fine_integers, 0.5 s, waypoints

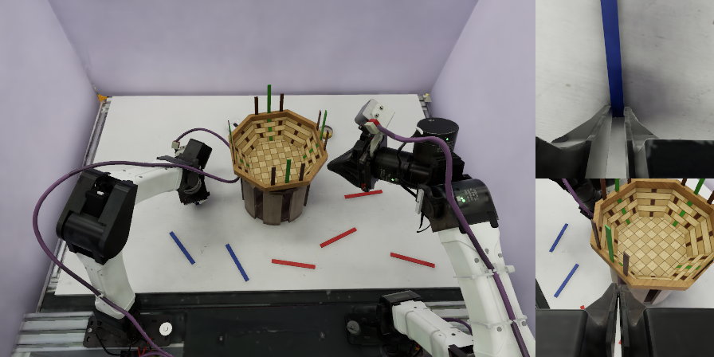R 232 -146 364, 51 81 -29, 84 -54 -1, 0. L 356 184 17, 42 11 -90, 28 -96 1, 10. Camera -169 -10 927, 55 -1 -84, -1 -100 1
23181,-14572,36421,-18788,-10274,-13925,0,35622,18386,1698,-29808,-4298,-6802,998

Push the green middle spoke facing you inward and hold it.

23247,-8573,33921,-18996,-12272,-12058,0,33645,20408,8698,-26907,510,-8552,0
